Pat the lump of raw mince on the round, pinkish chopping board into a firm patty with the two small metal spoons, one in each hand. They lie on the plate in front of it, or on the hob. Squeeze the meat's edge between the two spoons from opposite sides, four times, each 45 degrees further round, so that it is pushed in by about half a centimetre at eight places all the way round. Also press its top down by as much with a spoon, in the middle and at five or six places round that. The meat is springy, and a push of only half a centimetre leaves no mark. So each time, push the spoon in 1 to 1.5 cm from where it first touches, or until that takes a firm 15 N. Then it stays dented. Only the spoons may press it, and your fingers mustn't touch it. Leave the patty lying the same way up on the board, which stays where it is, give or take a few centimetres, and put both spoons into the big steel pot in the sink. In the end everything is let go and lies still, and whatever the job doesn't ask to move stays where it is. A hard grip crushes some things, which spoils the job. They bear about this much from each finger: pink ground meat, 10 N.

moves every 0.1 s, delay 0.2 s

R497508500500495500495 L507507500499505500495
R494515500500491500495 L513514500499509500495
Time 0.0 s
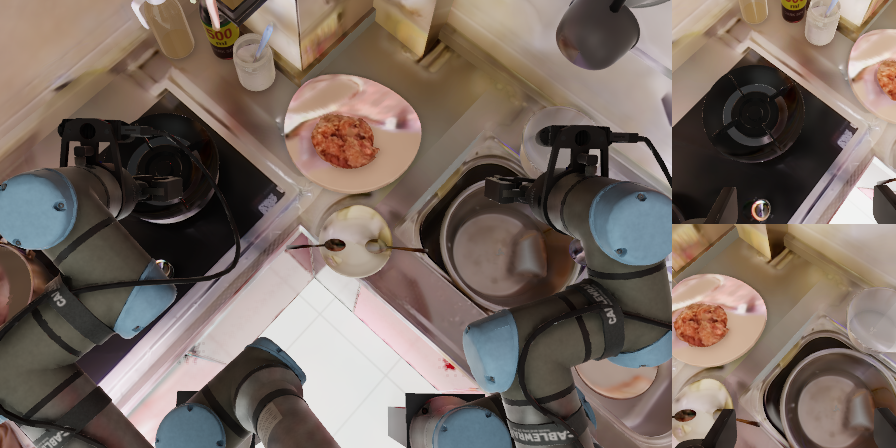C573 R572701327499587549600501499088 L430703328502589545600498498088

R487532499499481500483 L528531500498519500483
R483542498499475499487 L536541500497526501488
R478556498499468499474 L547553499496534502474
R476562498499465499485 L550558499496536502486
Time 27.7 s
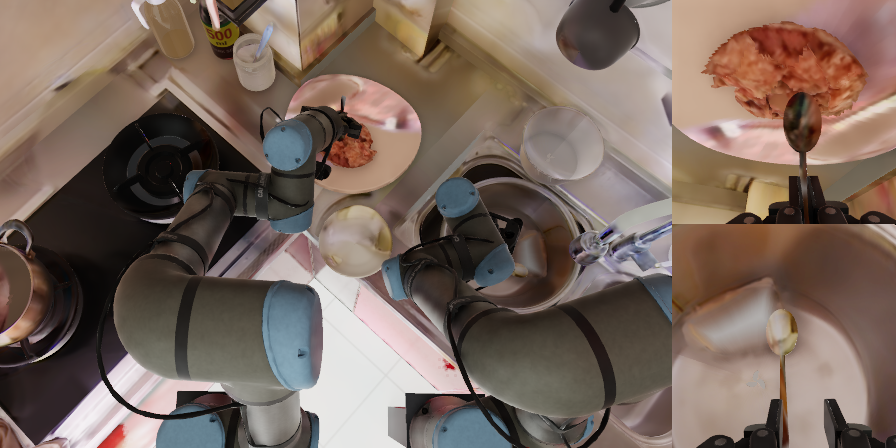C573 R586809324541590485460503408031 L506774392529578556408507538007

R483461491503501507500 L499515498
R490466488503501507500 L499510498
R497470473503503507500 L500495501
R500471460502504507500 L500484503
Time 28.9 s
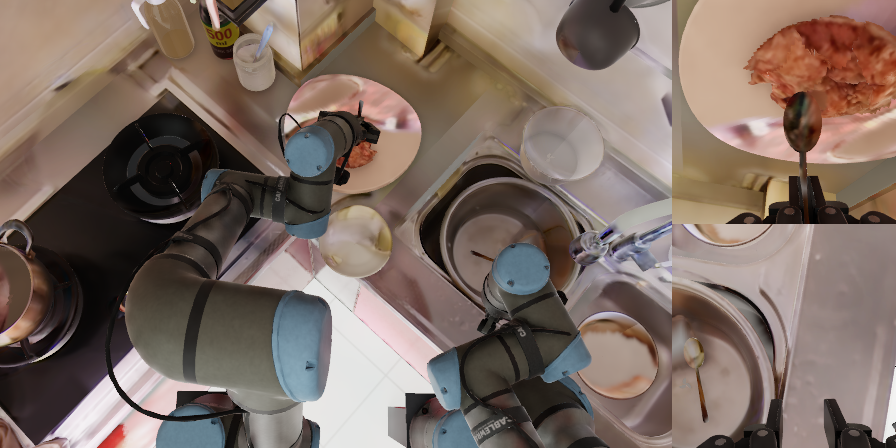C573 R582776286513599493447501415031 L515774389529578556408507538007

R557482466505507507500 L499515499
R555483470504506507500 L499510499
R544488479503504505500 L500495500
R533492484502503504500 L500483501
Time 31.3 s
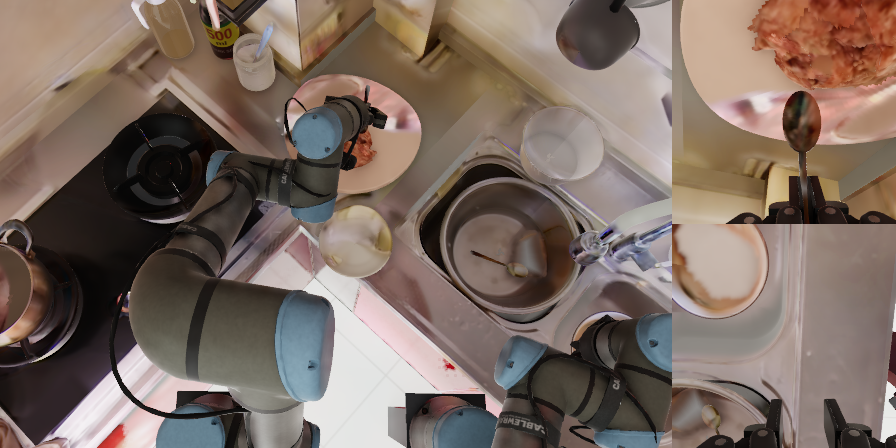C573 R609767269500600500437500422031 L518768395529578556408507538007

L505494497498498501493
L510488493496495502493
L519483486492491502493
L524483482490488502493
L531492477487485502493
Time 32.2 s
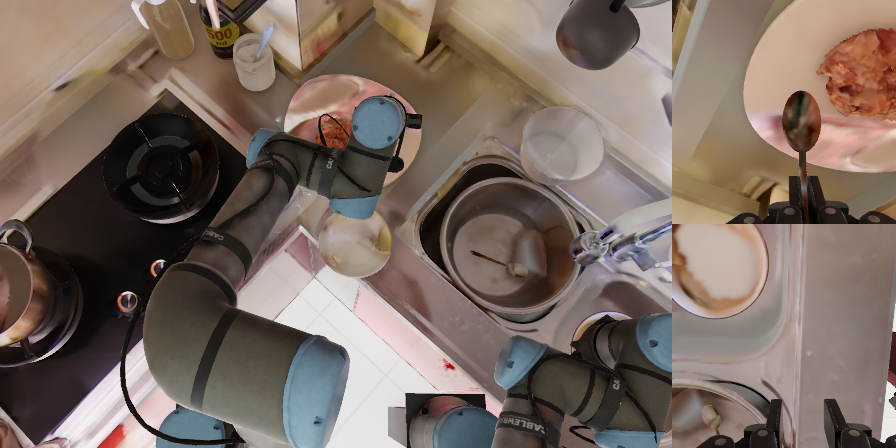C573 R609767269500600500437500422031 L534764383511590542401508510007

L552527461478476497493
L551528462479476495493
L550527463480477494493
L551526463481477492493
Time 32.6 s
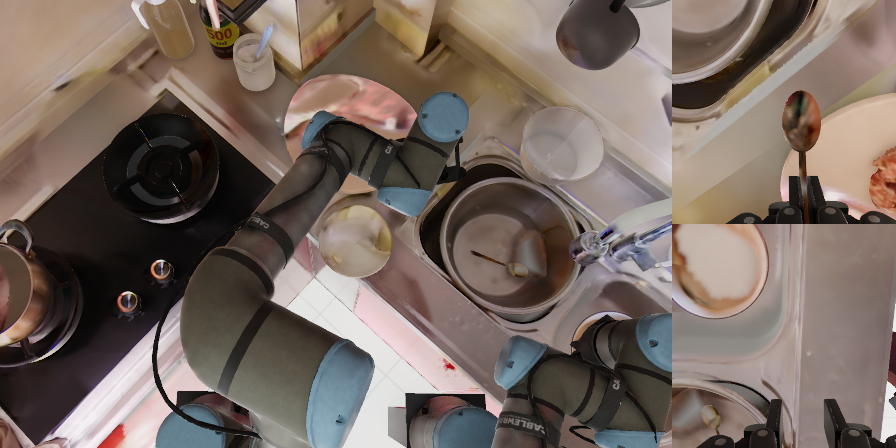C573 R609767269500600500437500422031 L553773368506598518403510477007

L552526462480477490494
L553527461481476488494
L554528461482476487493
L551529464485478486493
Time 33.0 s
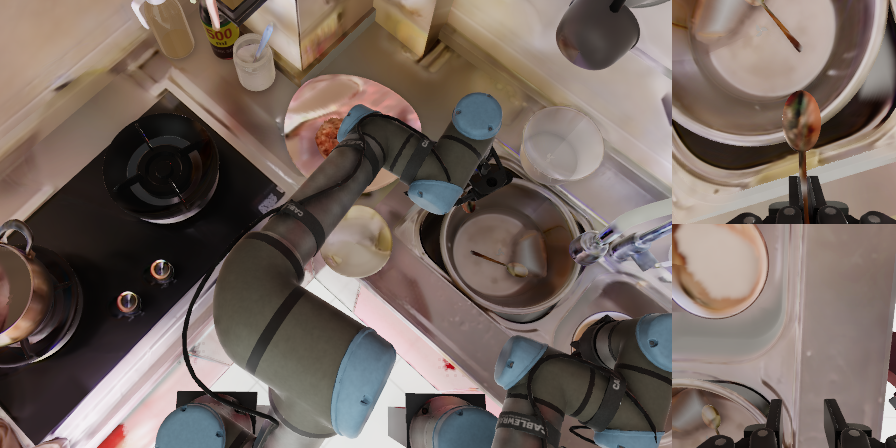C573 R609767269500600500437500422031 L572782354515599497416511446007

L546531466487480486493
L536532473490484489494
L529532478492487491493
L519535486495492494494
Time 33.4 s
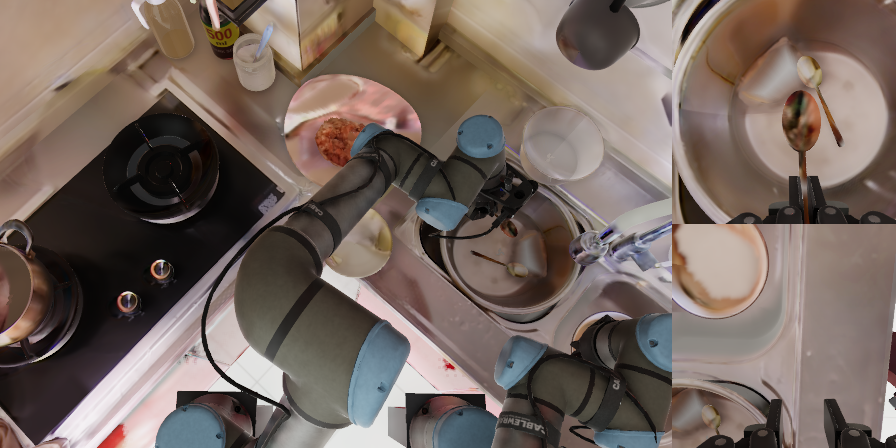C573 R609767269500600500437500422031 L589792342535593487436513424007

L513538490497494496494
L508543493498496497494
L508544493498496497493
L506542494498497498493
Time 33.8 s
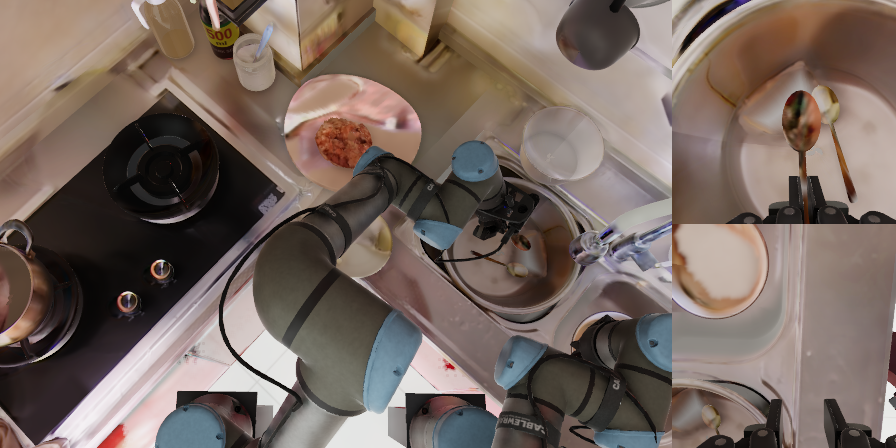C573 R609767269500600500437500422031 L595805338542590486444513418007

L505538496
L502530497
L501523498
L500516499
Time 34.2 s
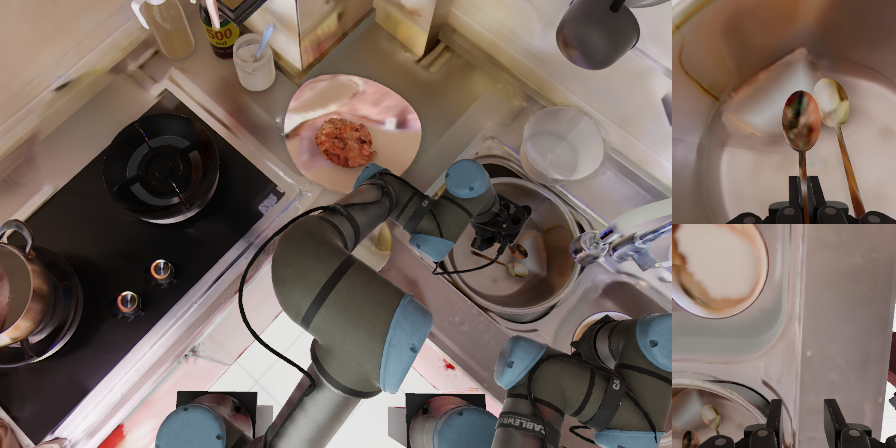C573 R609767269500600500437500422031 L597819336544589486446513417007

L500515499
L500511499
L500508499
L500504500499500499524
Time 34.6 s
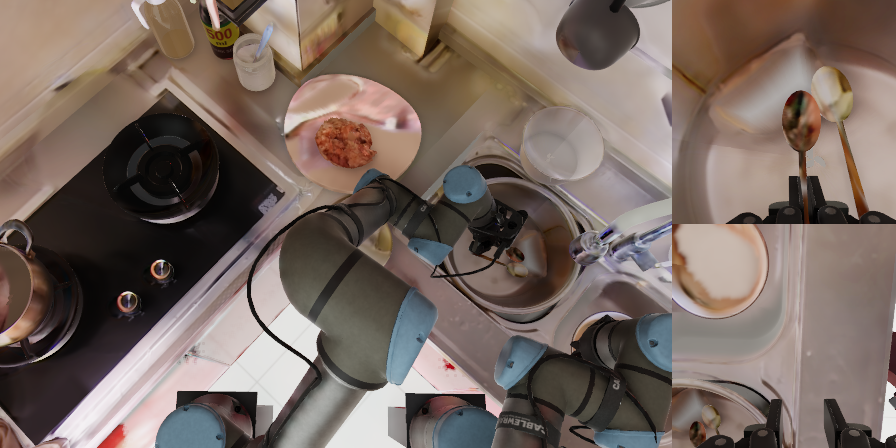C573 R609767269500600500437500422031 L597824336544589486446513417007

L500503500499500499524
L499501500500500499524
L499501500500500500512
hold
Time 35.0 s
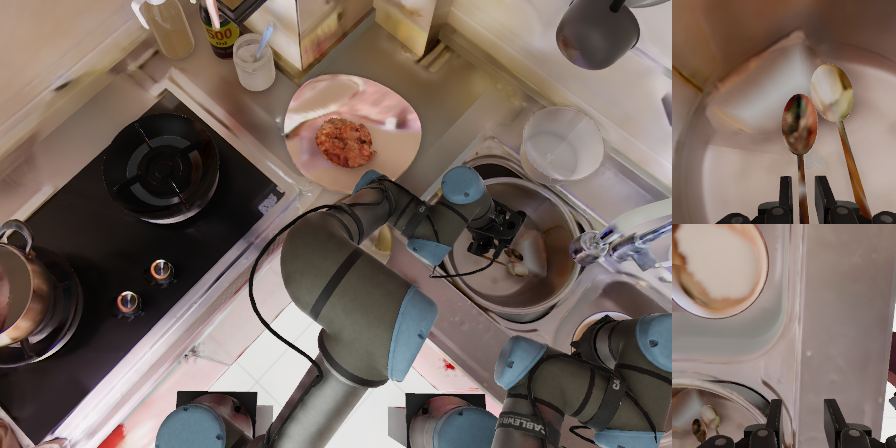C573 R609767269500600500437500422031 L597824336545588486447513417030

hold
hold
hold
L498492499500500501500
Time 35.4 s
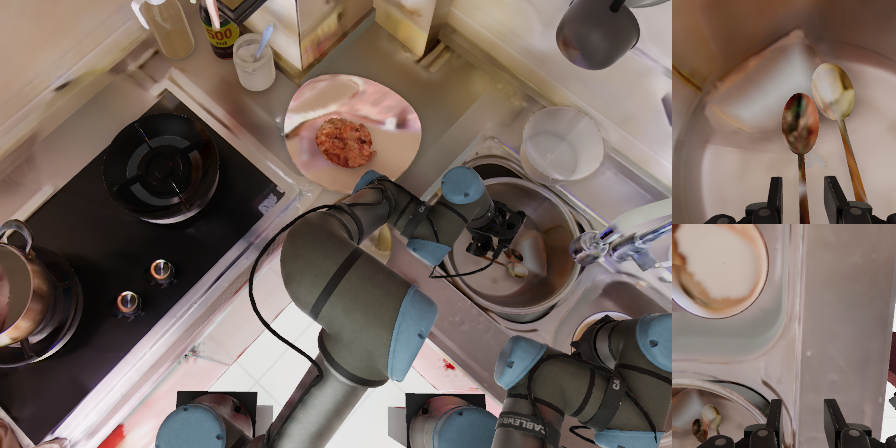C573 R609767269500600500437500422031 L597824336544588485447513417031

L497483499501499502500
L493464500502499503500
L492451500503499504500
L489438500503500505500
L488434500504499505500
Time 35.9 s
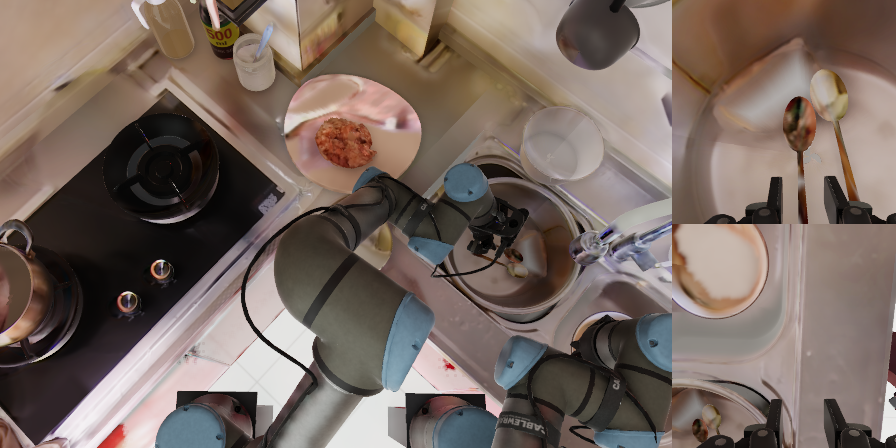C573 R609767269500600500437500422031 L595814336542590487447513416031

L489435500504499505500
L490439500503499505500
L493455500502500504500
L495466501
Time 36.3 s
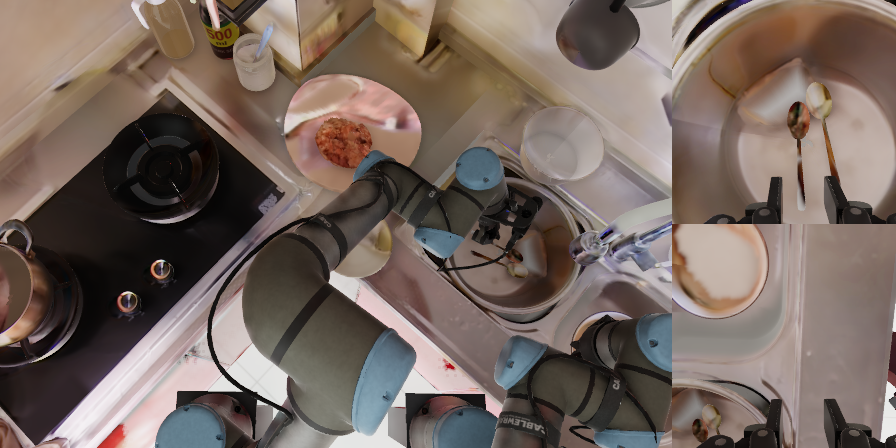C573 R609767269500600500437500422031 L591791336535593492447513416031

L498484500
L499492500
hold
hold
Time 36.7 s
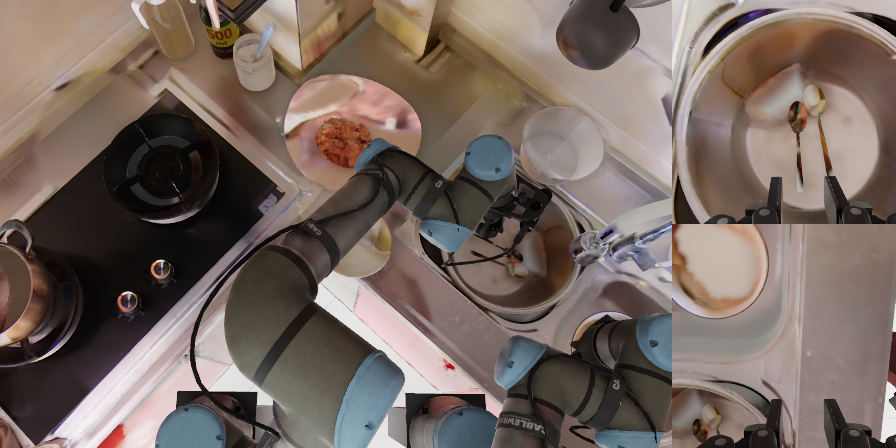C573 R609767269500600500437500422031 L589783336534594493447513416031

hold
hold
hold
hold
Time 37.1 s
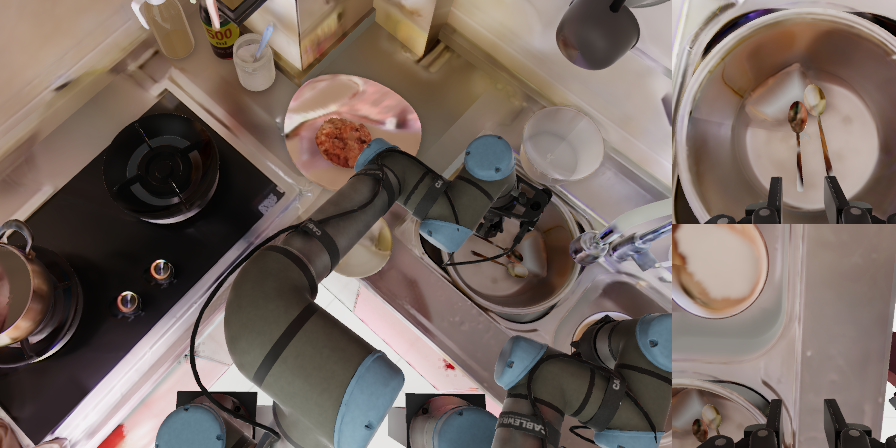C573 R609767269500600500437500422031 L589783336534594493447513416031

hold
hold
hold
hold
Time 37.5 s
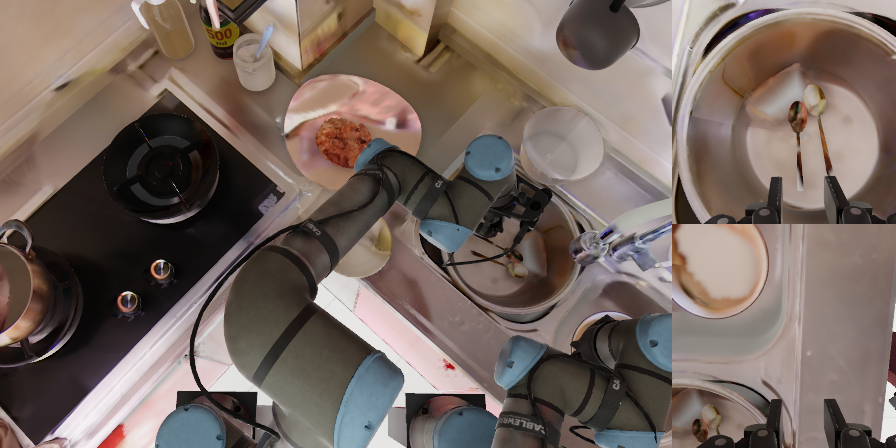C573 R609767269500600500437500422031 L589783336534594493447513416031

hold
hold
hold
hold
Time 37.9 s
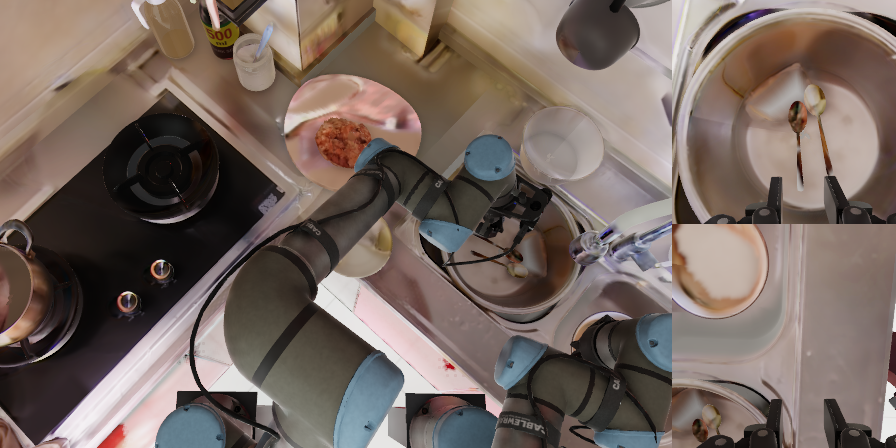C573 R609767269500600500437500422031 L589783336534594493447513416031

done
